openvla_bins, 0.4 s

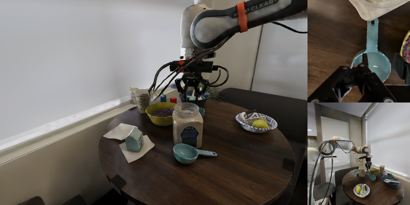R 161 -11 663, 8 91 40, -90 -11 41, 44. Camera 393, -8 -92 -38

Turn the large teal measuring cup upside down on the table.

128 128 127 128 128 128 126
